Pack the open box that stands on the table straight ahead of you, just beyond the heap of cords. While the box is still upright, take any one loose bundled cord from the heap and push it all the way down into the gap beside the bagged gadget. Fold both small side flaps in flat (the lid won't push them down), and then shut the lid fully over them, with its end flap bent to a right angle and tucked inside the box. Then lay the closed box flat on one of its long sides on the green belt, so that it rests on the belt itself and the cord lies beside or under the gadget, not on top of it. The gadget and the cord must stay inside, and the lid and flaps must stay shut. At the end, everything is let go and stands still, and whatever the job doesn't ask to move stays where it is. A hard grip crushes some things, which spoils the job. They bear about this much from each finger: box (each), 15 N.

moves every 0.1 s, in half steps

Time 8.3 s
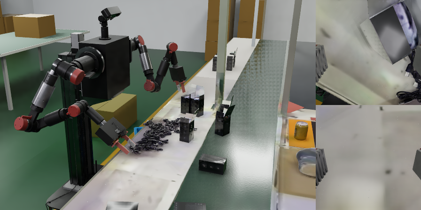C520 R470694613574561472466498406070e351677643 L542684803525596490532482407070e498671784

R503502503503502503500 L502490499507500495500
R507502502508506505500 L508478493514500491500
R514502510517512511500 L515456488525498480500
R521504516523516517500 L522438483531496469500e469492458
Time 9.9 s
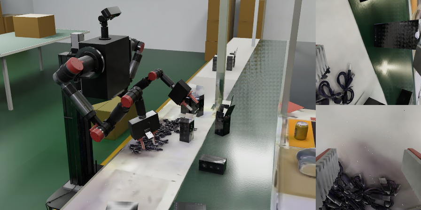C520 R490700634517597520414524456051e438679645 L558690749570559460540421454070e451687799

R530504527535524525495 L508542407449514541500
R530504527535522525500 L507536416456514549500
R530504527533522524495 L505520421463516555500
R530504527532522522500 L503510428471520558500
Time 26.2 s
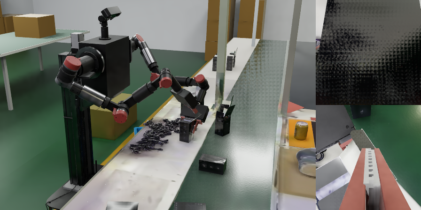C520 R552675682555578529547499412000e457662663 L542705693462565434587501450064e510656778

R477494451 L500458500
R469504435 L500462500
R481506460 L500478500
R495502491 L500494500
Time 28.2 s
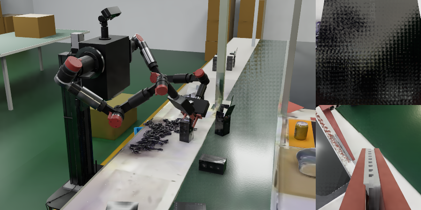C520 R548682681556578529547499412000e451668664 L542698693462565434587500450057e509655776

R482490530
R480498531
R480504531
R479512529 Le504506509
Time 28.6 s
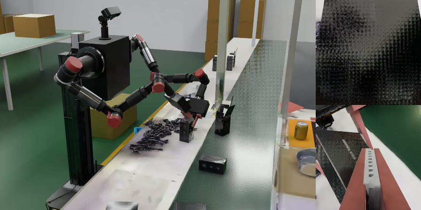C520 R543682688556578529547499412000e448669668 L542698693462565434587500450057e509655776

R480516527 Le504506509
R484520521
R489520517
R494520513
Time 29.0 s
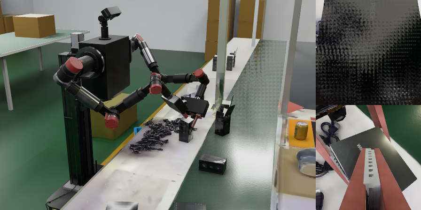C520 R541686692556578529547499412000e444672671 L542698693461565434586501450057e510656777

R495522510
R498512505
hold
hold
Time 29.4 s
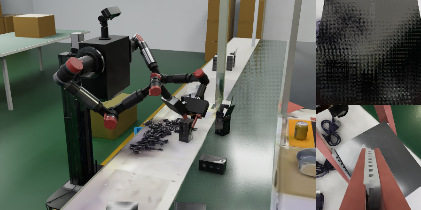C520 R540688693556578529547499412000e443673671 L542698693462565434587501450057e510656777

hold
hold
R500502500
R500504500
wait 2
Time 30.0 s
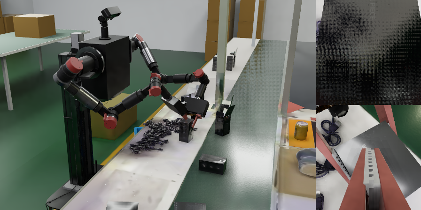C520 R540688693556578529546499411000e443673671 L542698693462565434587501450057e510656777

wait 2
R494492496500500500506 L500498500
R487484494500500500506 L500496500
R474470478500500500510 L502486499497502493500
R466456461500500500509 L504474499497504486500
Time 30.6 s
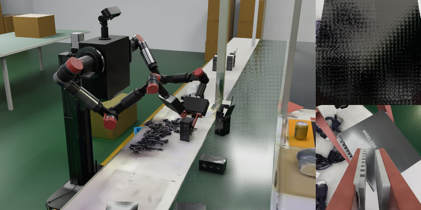C520 R535684690555578529547500411009e443673670 L543697693464566434586497450057e509657777

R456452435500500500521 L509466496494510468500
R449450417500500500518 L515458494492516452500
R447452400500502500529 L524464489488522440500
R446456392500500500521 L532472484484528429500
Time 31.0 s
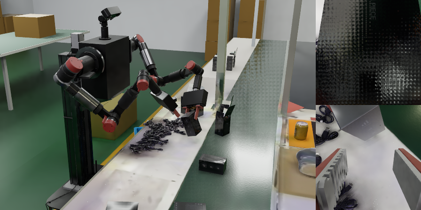C520 R526675674555579529546500411037e445673662 L546688691479571433573466441057e506659777

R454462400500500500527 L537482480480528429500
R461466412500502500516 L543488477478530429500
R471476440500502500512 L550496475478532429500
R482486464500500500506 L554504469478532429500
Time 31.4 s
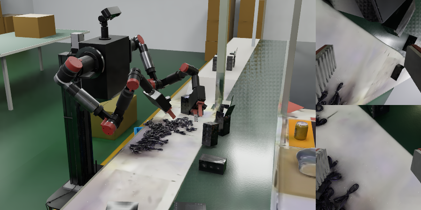C520 R517668655555579528546500411068e449671650 L557685684502562422519423439056e506665783

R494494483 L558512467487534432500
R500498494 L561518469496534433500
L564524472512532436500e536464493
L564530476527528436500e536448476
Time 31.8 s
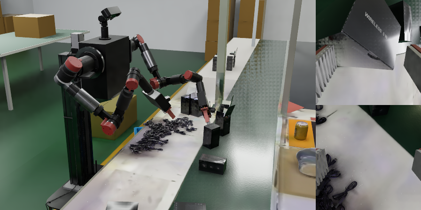C520 R516667654555579528546500411069e449671649 L569691679511561421470426439056e512663786

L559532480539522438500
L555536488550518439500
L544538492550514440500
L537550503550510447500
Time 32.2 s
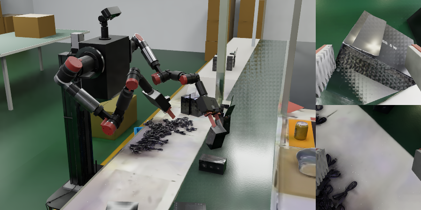C520 R516667654555579529546500411069e449671649 L580689670536570439434473430057e516649776

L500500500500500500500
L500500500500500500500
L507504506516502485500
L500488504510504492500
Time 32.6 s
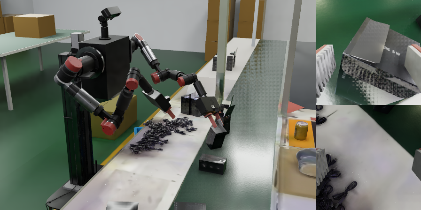C520 R516667654555579529546500411069e449671649 L581689670539572442433479429057e515647774

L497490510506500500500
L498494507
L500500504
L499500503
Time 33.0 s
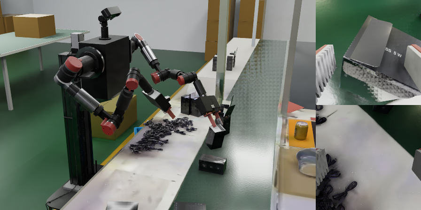C520 R516667654555579529546500411069e449671649 L581689672539574445434481428056e515646773

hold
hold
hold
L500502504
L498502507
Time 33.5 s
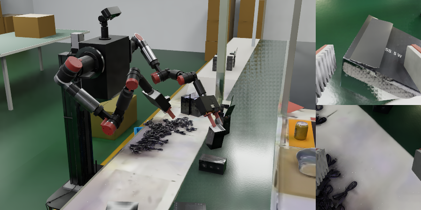C520 R516667654555579529546500411069e449671649 L580689672539574445434481428056e515647774

L495502515
L491500521
L490498523
L491496522500502500500
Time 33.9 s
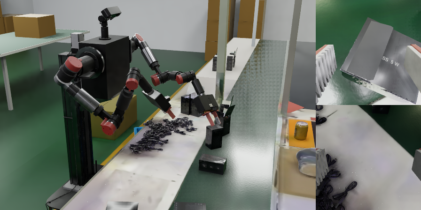C520 R516667654555579529546500411069e449671649 L579690676539574446434482428056e515651777

L492488518502512495493
L492480512503518492493
L494472502505524492486
L497468497508532488486
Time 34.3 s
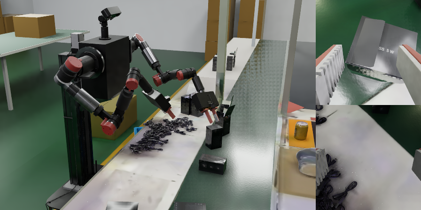C520 R516667654555579529546500411069e449671649 L577686679534574442421489439041e518651781

L499472492506532487486
L501478487506528487486
L504492483505522492486
L506504481504518494486
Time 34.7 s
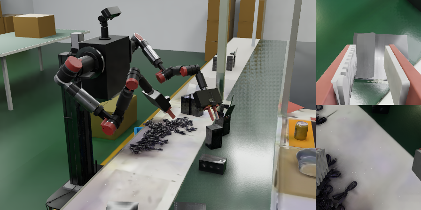C520 R516667654555579529546500411069e449671649 L578683676528575440410499456020e522645781

L506514487502510495487
L503520492499504498489
L500518496500502500492
L499512498500500500495
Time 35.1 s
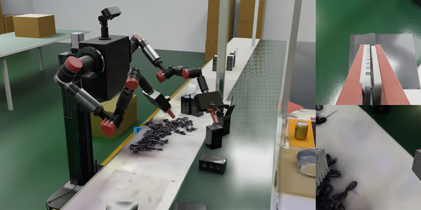C520 R516667654555579529546500411069e449671649 L578686675527575440409500459001e522644780

L499506498
hold
hold
hold
L499504498
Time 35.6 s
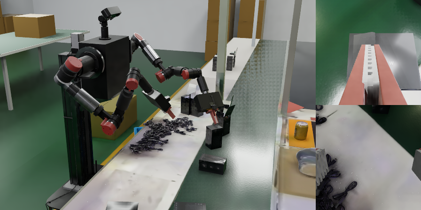C520 R516667654555579529546500411069e449671649 L578687674527575439409500459000e522644779

L499512496
L499512496
L499510498
L500508500
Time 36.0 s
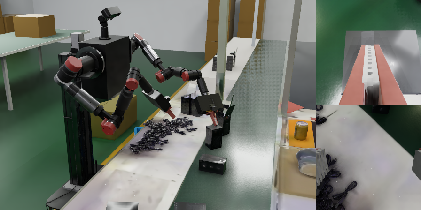C520 R516667654555579529546500411069e449671649 L578689674527575439409500459000e521645779

L500506500
L499504498
hold
hold
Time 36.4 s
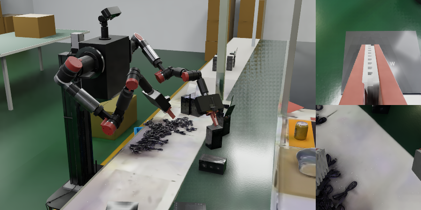C520 R516667654555579529546500411069e449671649 L579689673528574439409500459000e521645779

hold
L499496503501504497506
L499490503502506495506
L496478501506516487508
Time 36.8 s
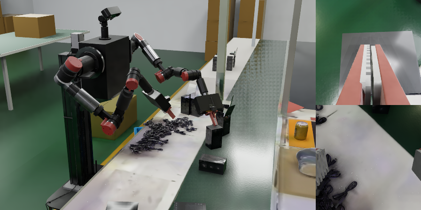C520 R516667654555579529546500411069e449671649 L577688673527575439407504464003e522644779

L497468503507526480507
L498468505512540470513
L498470505517552459511
L498474505518558452517
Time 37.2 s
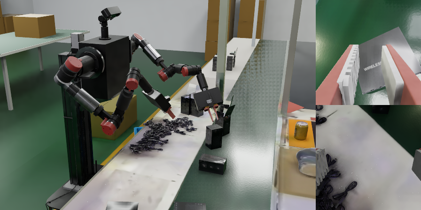C520 R516667654555579529546500411069e449671649 L577682674525574438405532499022e525641782

L496478506519564448513
L496484506520566445517
L497488503520566445512e507496508
L499494503520566445514e501502504
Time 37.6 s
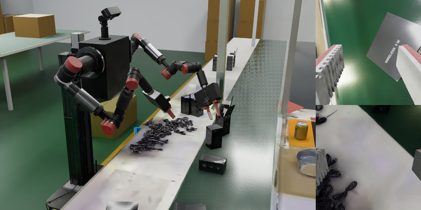C520 R516667654555579529546500411069e449671649 L576679675524574437440563550046e529638786

L500498504518564446510
L497498503518564446513
L499498503518564446509
L500500500517566444509e496508500
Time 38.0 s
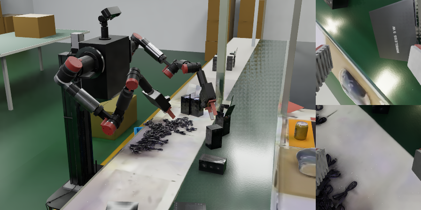C520 R516667654555579529546500411069e449671649 L576678676523573435504566575063e531636788

L502504499517566444506e491516493
L501508497517564444500
L500508494517564444500
L500510494516562445500
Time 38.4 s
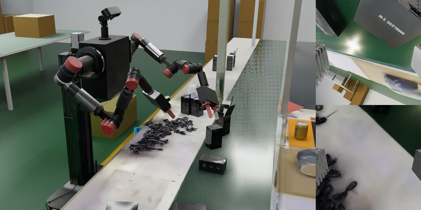C520 R516667654555579529546500411069e449671649 L575680675521572434566540564067e531636788

L502512495514558448500e494508496
L502518495511544462500e490512491
L500524494507532474500
L500522496505518485500
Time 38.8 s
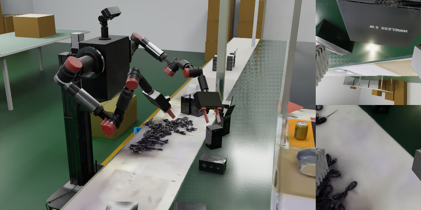C520 R516667654555579529546500411069e449671649 L575685673519572433590514541067e533632788

L506512498502506493500
L502514499
L499512498
L499504498
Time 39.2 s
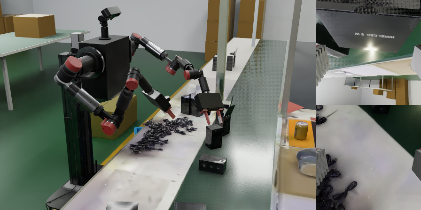C520 R516667654555579529546500411069e449671649 L577687674521572434591511541067e534630789

hold
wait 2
L500500500500500500494
L500500500500500500494
hold
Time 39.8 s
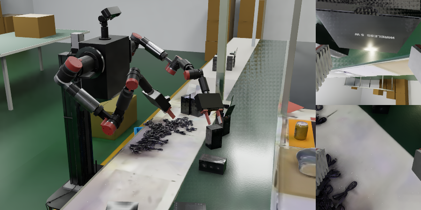C520 R516667654555579529546500411069e449671649 L577687674521572434591511541062e534630789

hold
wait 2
L500500500500500500508
L500500500500500500508
hold
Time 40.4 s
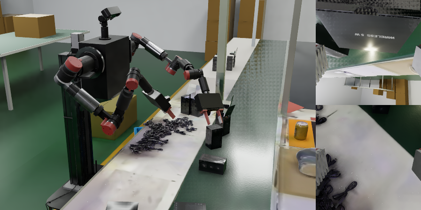C520 R516667654555579529546500411069e449671649 L577687674521572434591511541069e534630789

hold
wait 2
L498506501497500499500
L498514501492498497500
L496514500e490542508
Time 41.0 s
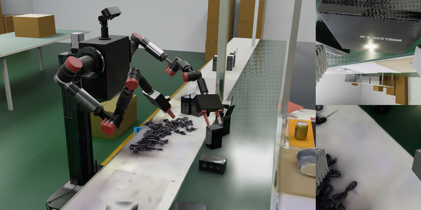C520 R516667654555579529546500411069e449671649 L576688673522569431591512541069e533633790

L493510498e486536497
L495506498
hold
hold
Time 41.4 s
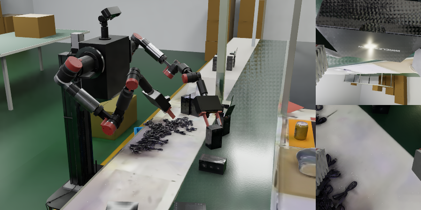C520 R516667654555579529546500411069e449671649 L576690673522569431590511541069e532638790

hold
L500502500
L500504500501500497500
L500504500
Le486524492
L500504500501500497500e484526491
